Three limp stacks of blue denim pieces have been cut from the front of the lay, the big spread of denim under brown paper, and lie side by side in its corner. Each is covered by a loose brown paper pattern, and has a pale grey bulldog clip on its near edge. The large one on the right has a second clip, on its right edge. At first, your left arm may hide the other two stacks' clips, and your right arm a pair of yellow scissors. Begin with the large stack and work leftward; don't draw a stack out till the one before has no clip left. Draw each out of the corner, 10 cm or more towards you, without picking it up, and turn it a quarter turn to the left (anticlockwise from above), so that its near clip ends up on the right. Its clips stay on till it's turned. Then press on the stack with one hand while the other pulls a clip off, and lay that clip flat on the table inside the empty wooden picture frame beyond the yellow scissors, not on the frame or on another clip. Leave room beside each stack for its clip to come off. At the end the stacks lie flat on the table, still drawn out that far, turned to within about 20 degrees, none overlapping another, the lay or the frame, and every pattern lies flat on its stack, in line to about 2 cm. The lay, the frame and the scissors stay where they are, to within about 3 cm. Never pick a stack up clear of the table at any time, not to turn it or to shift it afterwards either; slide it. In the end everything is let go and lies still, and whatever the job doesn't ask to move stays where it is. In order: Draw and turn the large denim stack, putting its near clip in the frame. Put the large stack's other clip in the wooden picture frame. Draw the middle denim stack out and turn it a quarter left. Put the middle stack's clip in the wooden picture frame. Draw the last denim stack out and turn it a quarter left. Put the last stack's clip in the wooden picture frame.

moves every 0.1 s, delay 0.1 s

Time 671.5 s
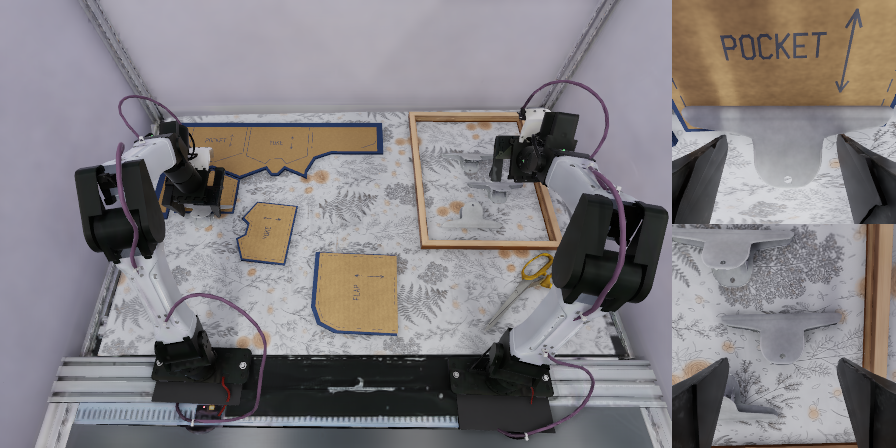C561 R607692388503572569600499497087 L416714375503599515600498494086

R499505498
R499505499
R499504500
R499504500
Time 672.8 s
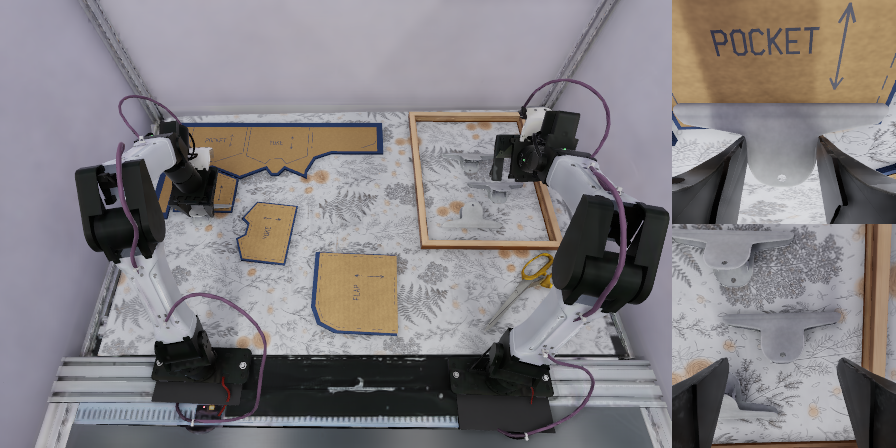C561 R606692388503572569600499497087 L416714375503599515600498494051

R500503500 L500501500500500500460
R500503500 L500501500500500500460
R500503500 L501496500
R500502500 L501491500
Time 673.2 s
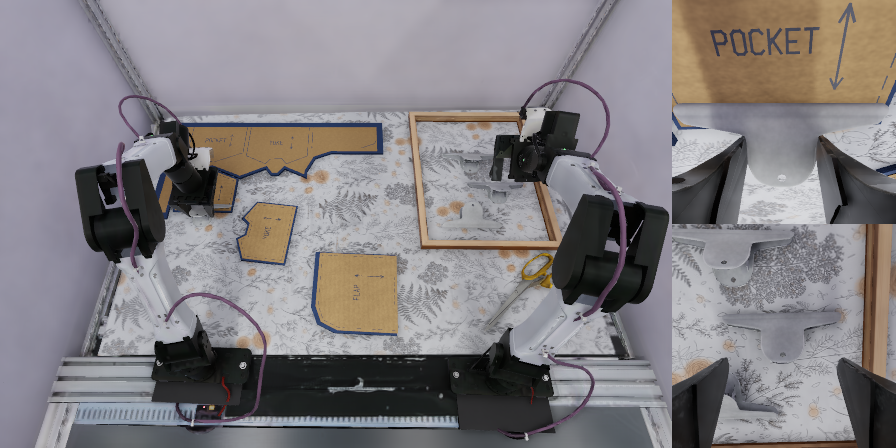C561 R606692388502573569600500497087 L416714375503599515600498494051

L501489498
L501488495
L501490487
L502491479
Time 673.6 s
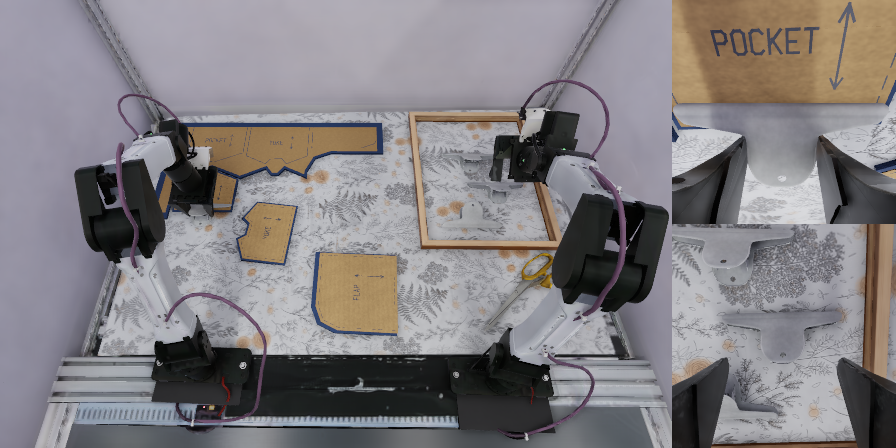C561 R606693388502573569600500497087 L416713374503599514600498494051

L502491467
L503491458
R492500496500498500500 L501491454503501500490
R484500492500496501500 L499493453504501501490
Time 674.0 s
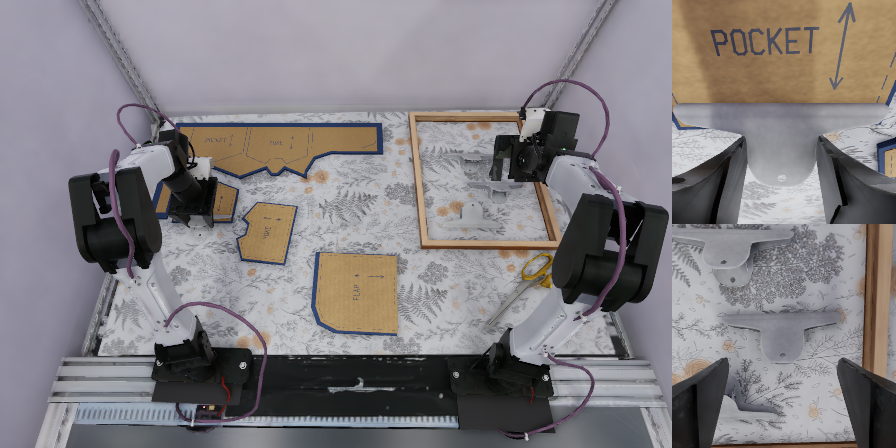C561 R606693388502573569600500497087 L418713364503599511600497495051

R464499482501492501500 L497495451504500501490
R444494474502487501500 L496497451504500501490
R428484469504484500500 L498498451504496501490
R424474471507482501500 L500499451504492501490
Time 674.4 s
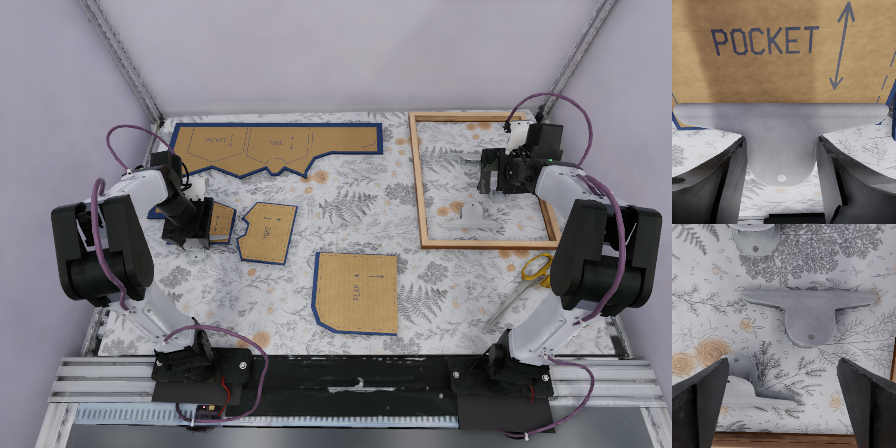C561 R596698381497576565600501504087 L418711348503599512600498497051

R425474471508483501500 L504500452503484500490
R428480469506484501500 L508500454503476500490
R428486466504484501500 L510501460502469500490
R428488466503485501500 L511503464501465500490
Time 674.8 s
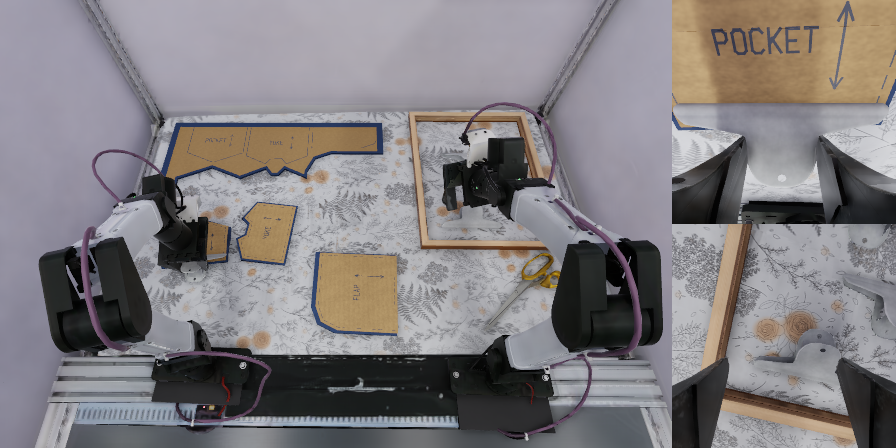C561 R575693373484572567597501523087 L419710336501599514600498507051

R430488465503486502500 L511504469500463499490
R431489464503486502500 L511505471499463499490
R432489464503486502500 L511505475498462499490
R432489464503487501500 L511505478498462499490
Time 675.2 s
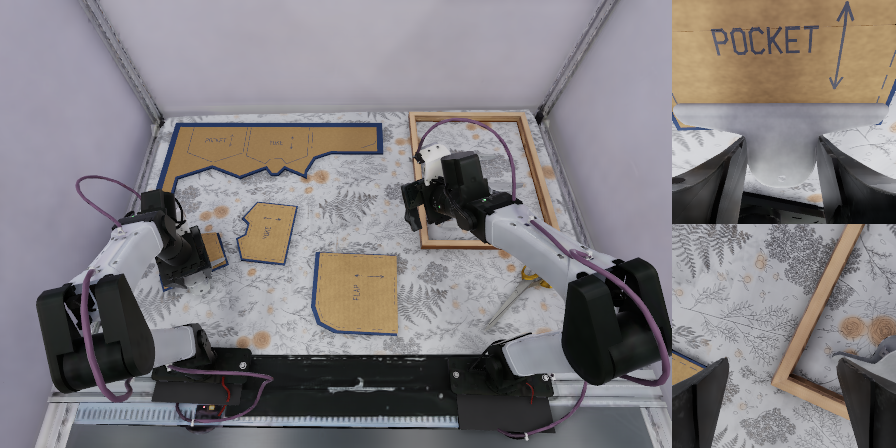C561 R551691362470571564591501542087 L422710328496599517592497539051

R432489466503487501500 L510505483498462499490
R433489466503487502500 L509506486498462499490
R433487469503488502500 L507505491498462499490
R431486472504488503500 L506506494498462500490
